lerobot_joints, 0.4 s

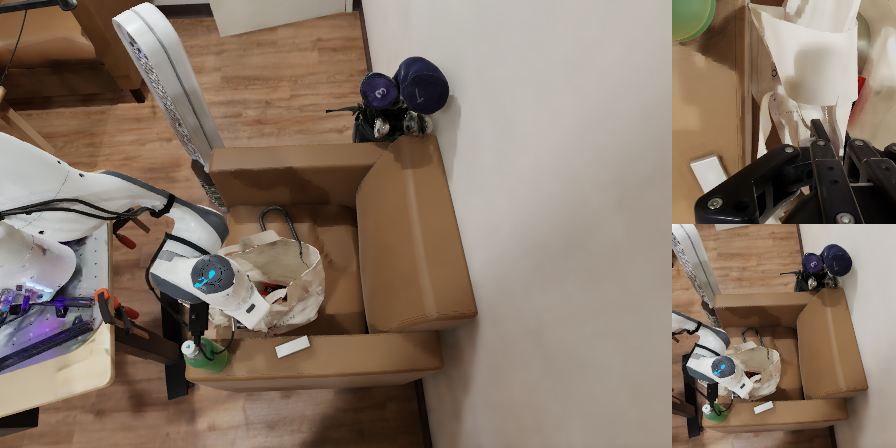R joints -26 29 -2 -121 10 147 -24, 501 -252 91, -1 10 -100, 19 98 10, 9. Camera 646 -557 1054, 13 44 -89, 96 -28 0
{"j1.pos": -26.3, "j2.pos": 29.3, "j3.pos": -1.5, "j4.pos": -120.7, "j5.pos": 9.5, "j6.pos": 146.9, "j7.pos": -24.4, "grip.pos": 10}

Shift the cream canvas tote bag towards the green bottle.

{"j1.pos": -27.4, "j2.pos": 35.1, "j3.pos": -1.1, "j4.pos": -116.7, "j5.pos": 10.5, "j6.pos": 150.3, "j7.pos": -25.0, "grip.pos": 0}
